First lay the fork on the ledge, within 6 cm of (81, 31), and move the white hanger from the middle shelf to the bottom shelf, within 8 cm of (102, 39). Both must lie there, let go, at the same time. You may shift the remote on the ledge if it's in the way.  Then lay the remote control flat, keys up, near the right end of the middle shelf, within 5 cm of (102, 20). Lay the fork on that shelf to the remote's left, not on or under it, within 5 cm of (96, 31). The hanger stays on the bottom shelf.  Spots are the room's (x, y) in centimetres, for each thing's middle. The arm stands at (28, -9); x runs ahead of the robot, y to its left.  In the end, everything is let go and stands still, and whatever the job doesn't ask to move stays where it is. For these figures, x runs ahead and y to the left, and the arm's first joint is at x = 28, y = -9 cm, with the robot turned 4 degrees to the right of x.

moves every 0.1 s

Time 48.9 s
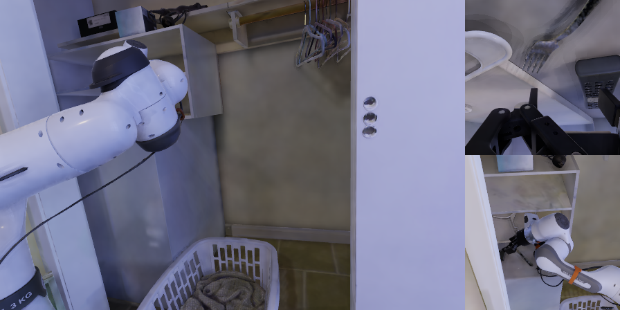C512 R372498514447568551430499429066e449495375

R478484487502481501505
R479484487502482501500
R484483489503485501500
R486483491503487501506
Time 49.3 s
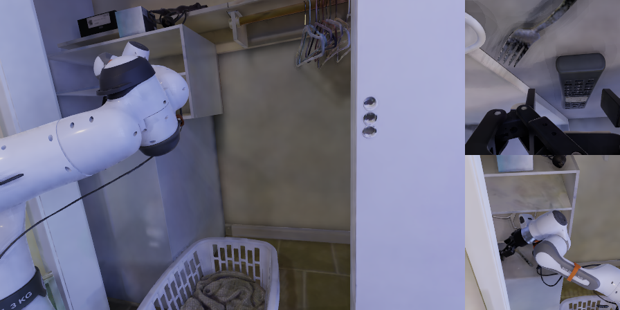C512 R366499511440568542442499418072e448498380

R489483491502488501506
R490483491502489501500e496492502
R491482491502490501500e495489501
R491483492503491500500
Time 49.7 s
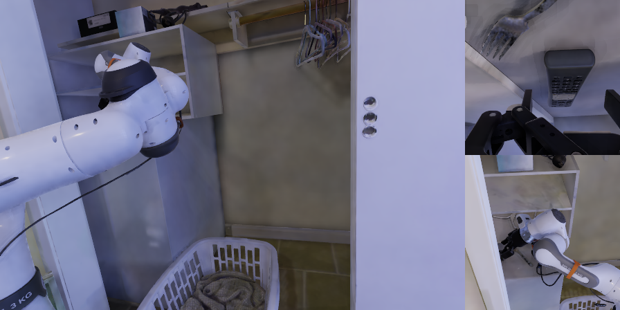C512 R362498509435567536450498414077e448499382

R492484492503491499500
R493485493502492499500
R496484495502494499500
R498483496502496500500
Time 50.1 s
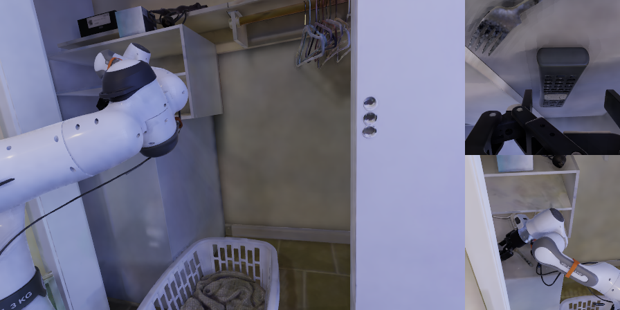C512 R360498508434568533454498411077e447499383

R500483497502497500500
R501484496502497500500
R501484496502497500500
R501484496503497500500
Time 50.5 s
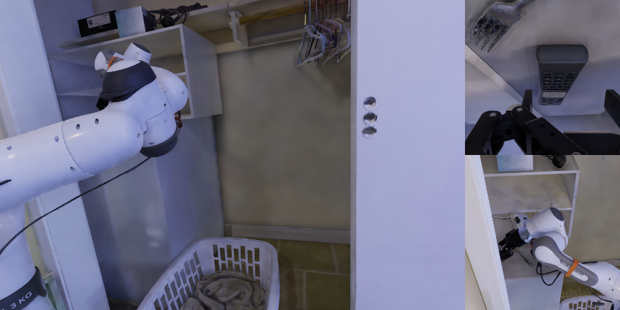C512 R360497508433567532456498410077e447499383

R501486497
R502491498e498487495
R502496499e498488495
R503500500
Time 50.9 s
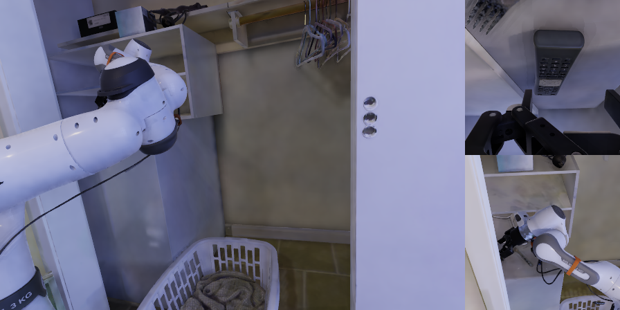C512 R359493507431566532458499409077e446497383

R504503500500502497500
R504505501
R502504501
R500503500
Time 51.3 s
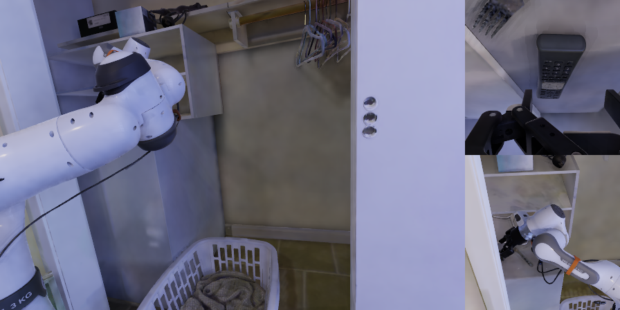C512 R361494507434568532457500410077e446495382

hold
R498500500
R498500500
R498499500
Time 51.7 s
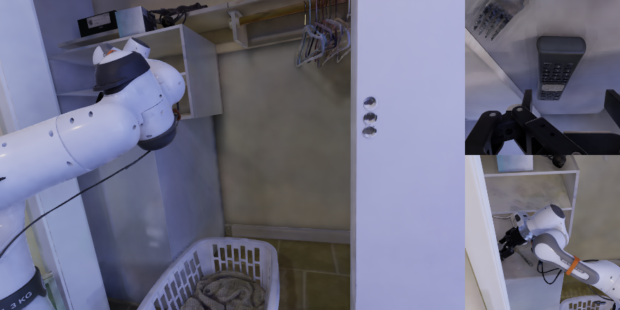C512 R360495507434568532456500410077e446495382

R498499500
hold
hold
hold
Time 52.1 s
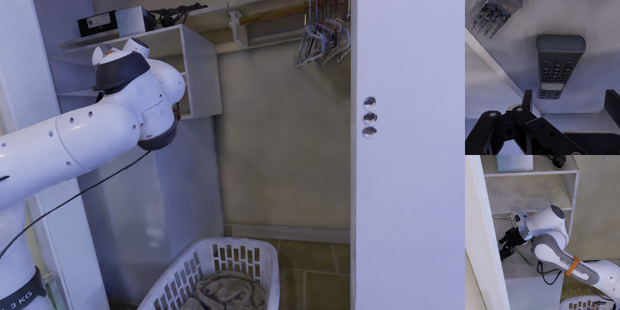C512 R360494507434567533456501410077e446495382

hold
R493507506499502501500
R487514512499503501500
R482521515499504501500
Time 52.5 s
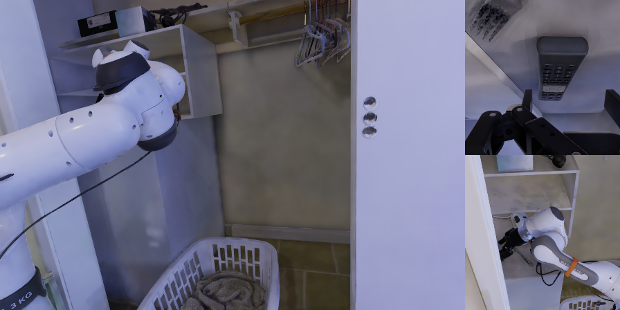C512 R359497508433567533455500411077e446495382

R480525517500504500500
R482525515500503499500
R486524513500502498500e495498508
R491518510e495496505
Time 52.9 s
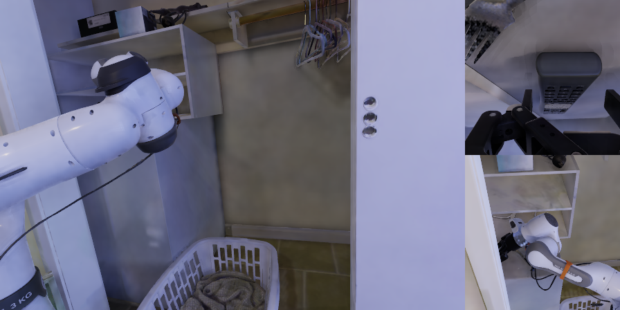C512 R354504511433566533454498411077e446496384

R494513508501502498500
R496508505
R496507504
R497505503501501497460
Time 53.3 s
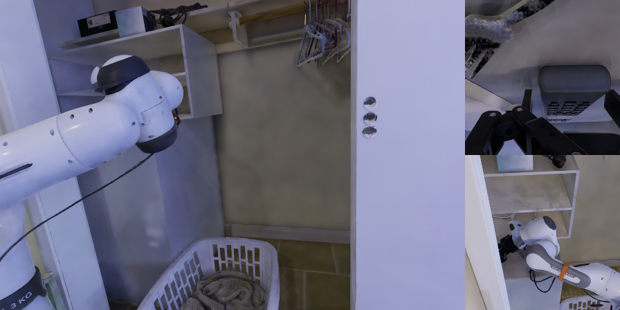C512 R353507512433566534453498412076e445496384

R498504503501500497460
R499503503501500497460
R499502503501500497460e496491500
R499503502501500497460e496489499
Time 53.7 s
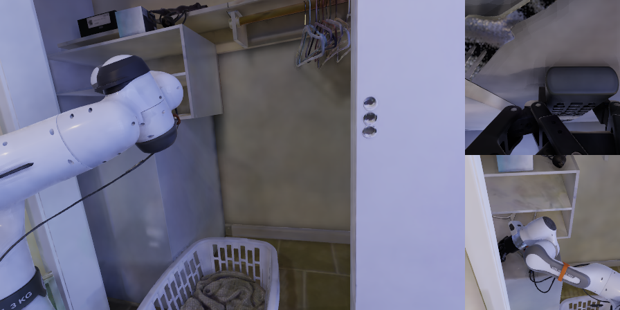C512 R353508513433565535453498412050e445496384

R499503502500500497460
R499503501500500497460
R500504500500500497460
R503495499
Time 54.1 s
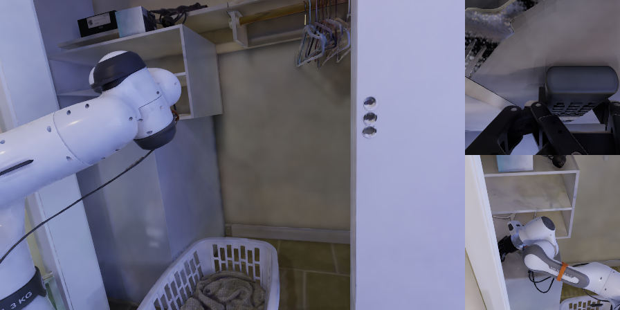C512 R353508513434566535452499412050e444494384

R506487497
R509477495
R512468493
R510470494
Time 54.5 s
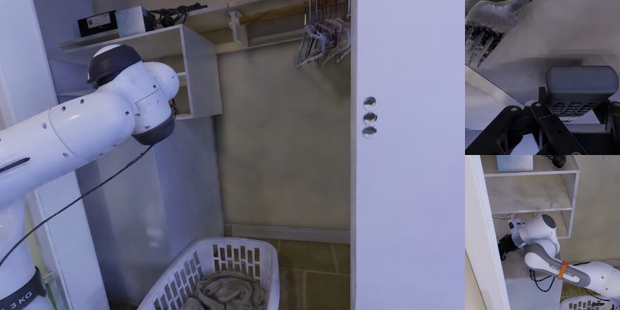C512 R354505512436568536452500413050e444491382

R506476495
R503484497
R501489498
R500490498499498502490
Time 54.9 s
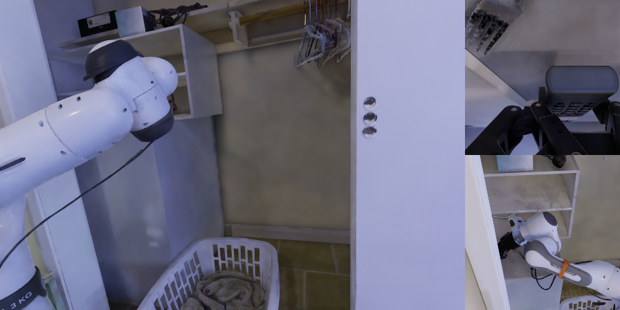C512 R356502512437568536451501413050e444489381

R500489498499498502490
R500490499500498503490e500501501
R499491500
R498496500
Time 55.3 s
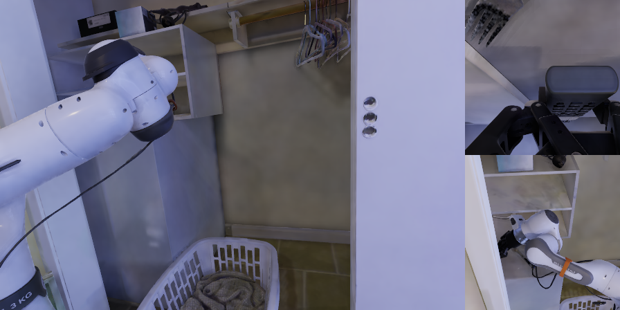C512 R356499511435567535452500412050e444489381

hold
R498500500
R498500500
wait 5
R505491494500504500490
R511482488500509500490
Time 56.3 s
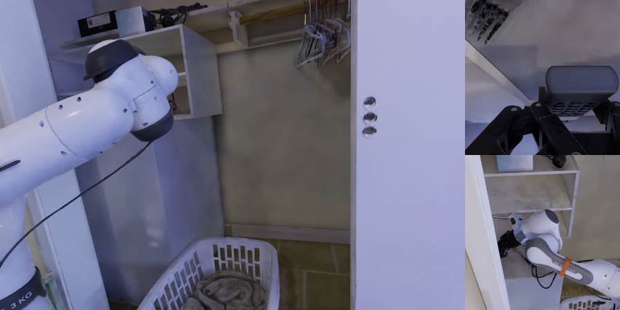C512 R356498511434567535452500412050e444489380

R522467478500516500490
R531457469500522499490
R538452465500527497490
R540452464499530496490
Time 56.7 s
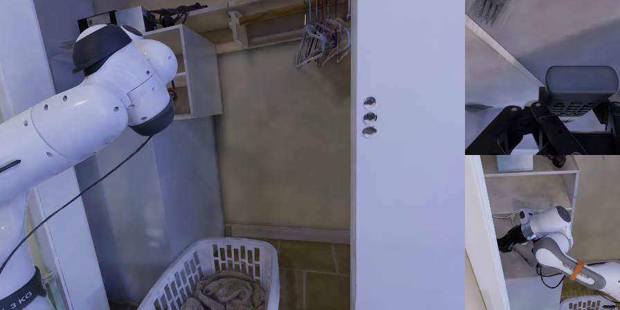C512 R364482503438564545439497421050e446484370

R540453469499531495490
R538454474499531495490
R539454481499530495490
R540454486499529495490
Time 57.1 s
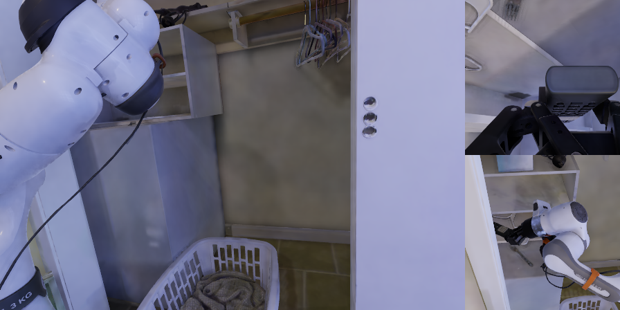C512 R374466495450564558422498437050e445475354

R543459493498530496490
R547462499497531496490
R549471507497531496490
R550477514497532495490
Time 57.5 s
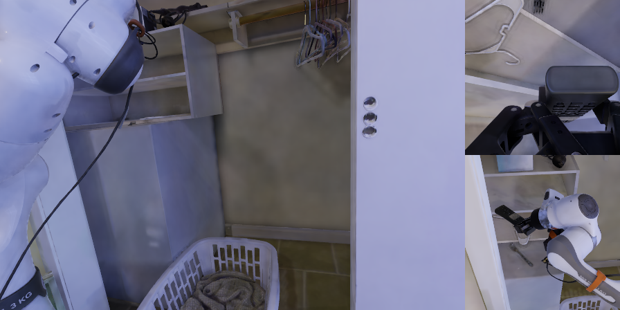C512 R387450492467564569408496460050e438467345

R538489514498525495490
R538494519498525495490
R541497522498527495490
R548500528498530495490
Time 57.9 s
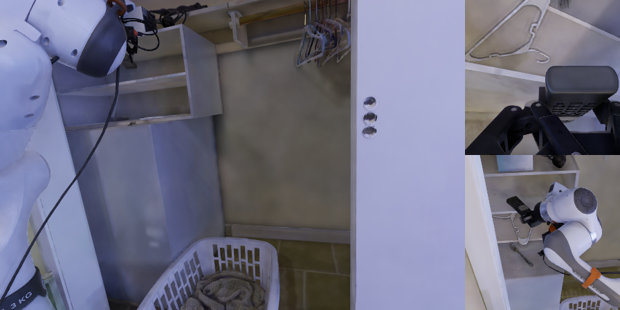C512 R396446495482566573402496479050e432461344

R553502532498532495490
R542503527499525495490
R542504529500525495490
R544504531500527495490
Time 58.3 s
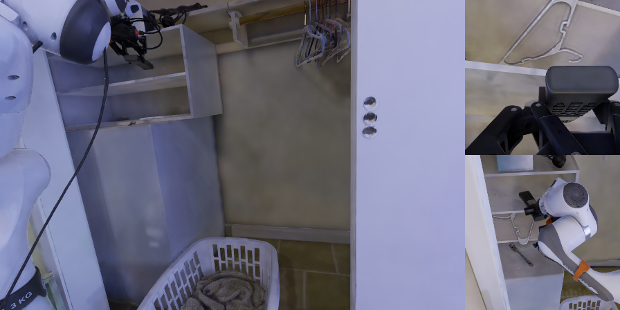C512 R406447502497568573400496500050e425455347

R539503527501523495490
R542503529501524494490
R543502532502526495490
R537501528502522495490
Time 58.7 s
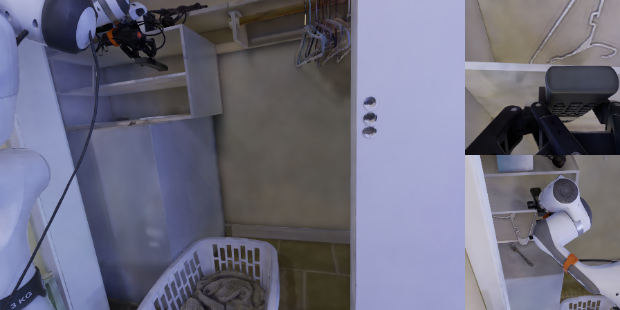C512 R414449507510569572402496517050e418452350

R539500530502523495490
R541499530502525495490
R536498525502522496490
R535499524502521496490
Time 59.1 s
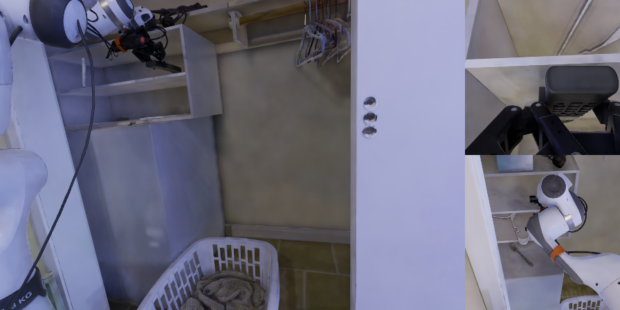C512 R423451515524569568406498535050e410449358

R534498522502520496490
R533499520502519496490
R528502515502515497490
R524505509502512497490
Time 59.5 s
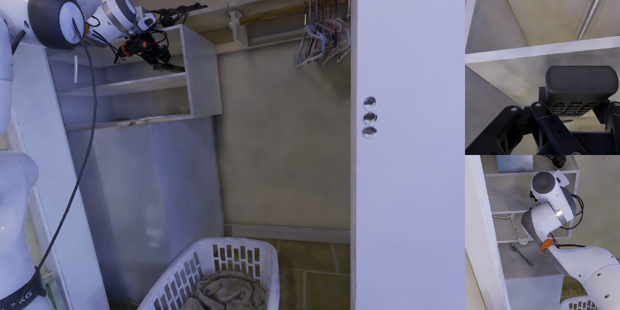C512 R429453523534569564412498548050e403449367

R523507505501510497490
R523508503501508497490
R520508503501507497490
R518508503501506497490
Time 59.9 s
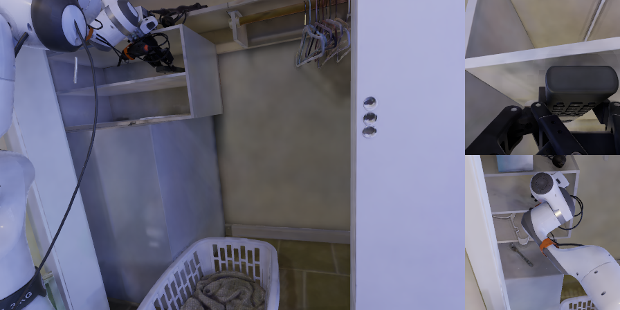C512 R432455524537569563414499552050e403449369

R516509503501505497490
R515510504501504498490
R515511504501504498490
R515510504501504498490
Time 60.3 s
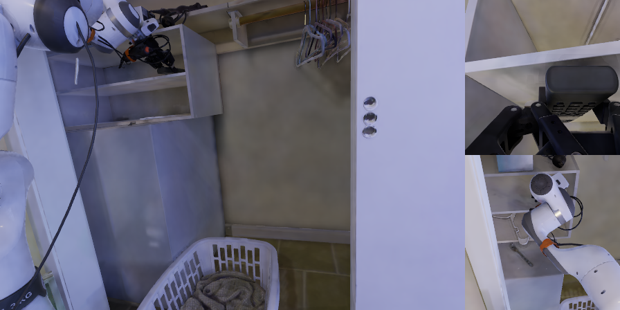C512 R433457525537569562415499552050e404450370

R514508503501503497490e508503502
R513506502502503497490
R512505502502503498490
R511505501502503498490
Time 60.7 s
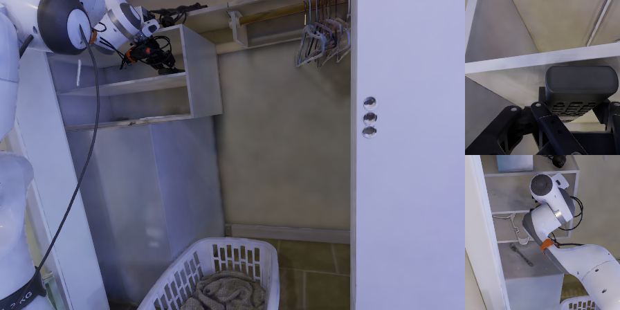C512 R434458525538568562415499553050e404450370

R511504501501503498490
R509504501501503499490
R506503500
R503502500
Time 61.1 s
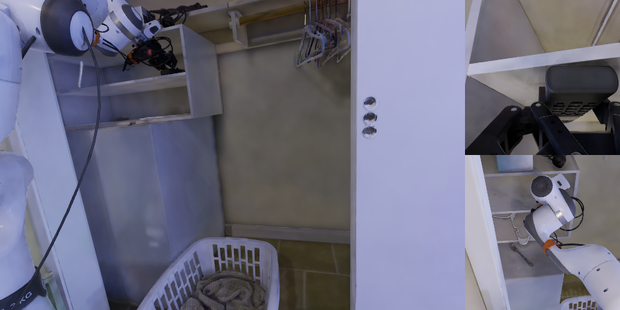C512 R436458526540567562416500555050e405450371

hold
hold
hold
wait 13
R500501500500500499521
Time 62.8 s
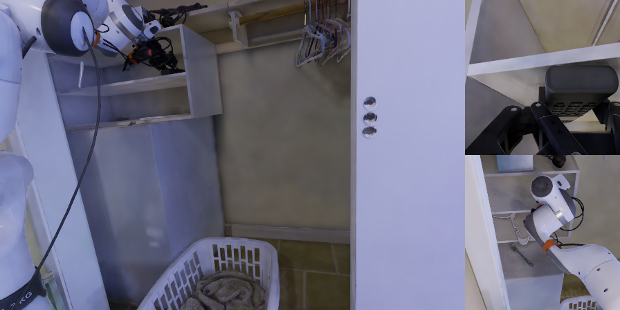C512 R436458526541567562417500555050e406451371

R500501500500500499521
R497491496500500499521
R494481491500500500513
R489469484500498500500
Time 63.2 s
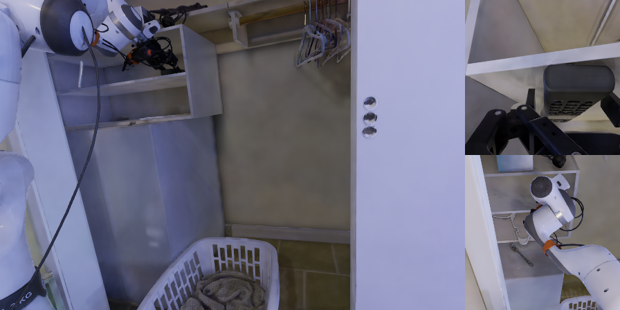C512 R435457525540567563416499555070e405450369

R485460477499497500500
R478464469498490500495
R472471464498485499495
R477482469497486499500
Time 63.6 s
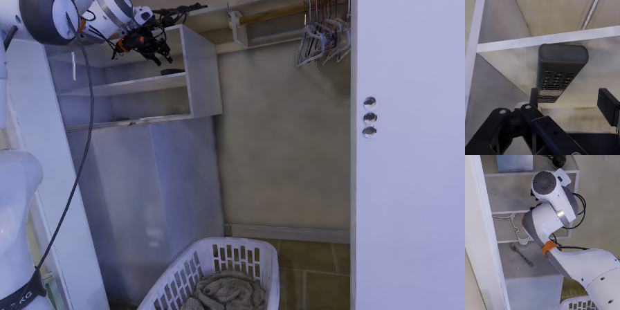C512 R430448519536566566413499549065e403448364

R475494470498484499495e520500464
R471502471499480500495
R474503475500481502500
R475506473501481502500
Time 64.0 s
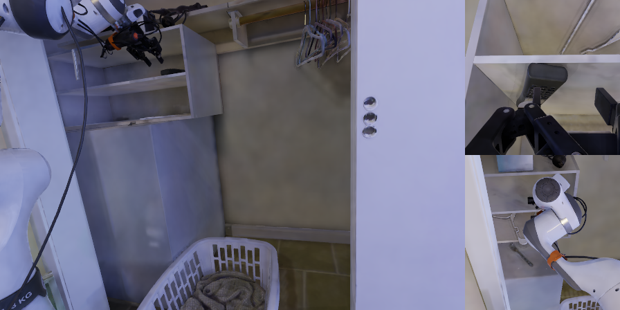C512 R421449511527568568406502535060e408447353

R476511472502481502500
R474516472502481502500
R474522472502482502492
R475526473502483501492
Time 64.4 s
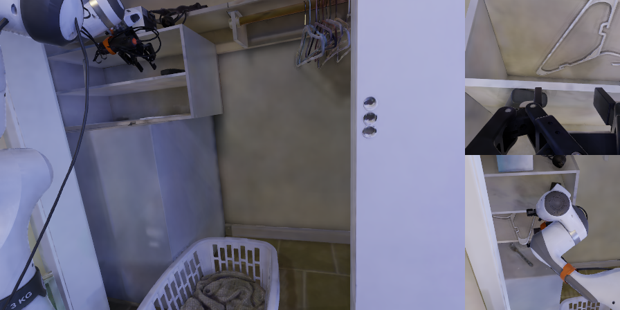C512 R413456504516568571402501521055e417451345

R476528474502484501495
R477530475502484501500
R478531475502485501500
R480531475503485501500
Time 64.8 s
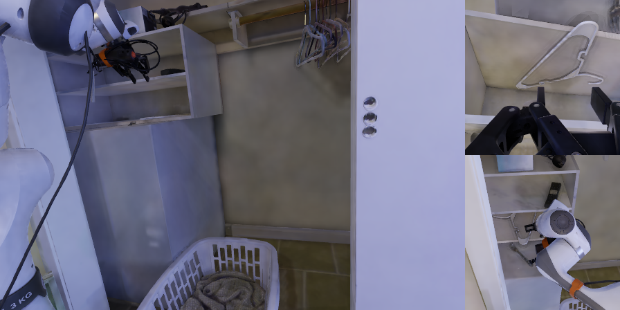C512 R406468498507569572400501508053e424455337

R481531475503485501493
R481531475503484501493
R482530476503484501494
R482530476503484501495
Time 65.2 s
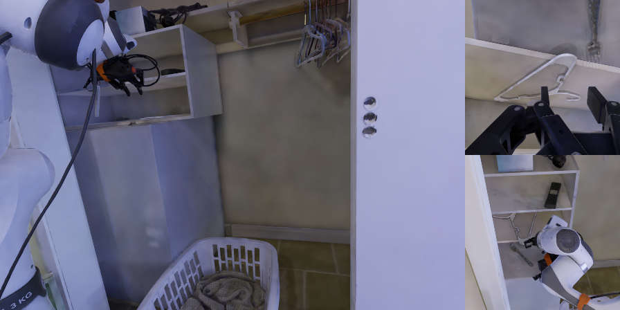C512 R399480491497569573400501495045e431461331

R484529478502484501495
R487527480502485501500
R491520485503488501500
R494515488503490501500
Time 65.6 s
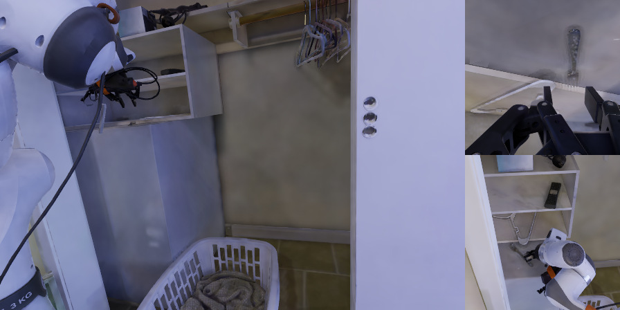C512 R395489486489569571401500484040e436467328

R496511491503491501500
R498508493503492501500
R500506495503493501500
R501503496503494501500
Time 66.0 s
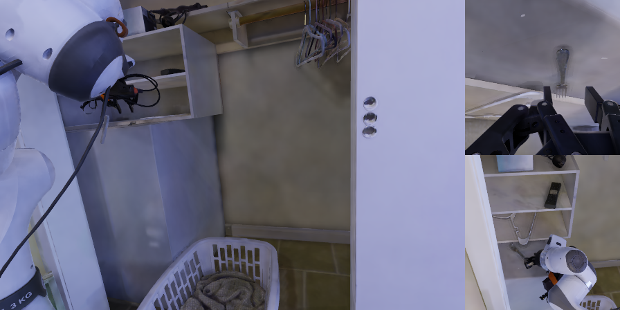C512 R392495483484569571403500478040e439470326

R502502497502494500500
R503501498502495500500
R503501498502495500500
R503502499502495500500
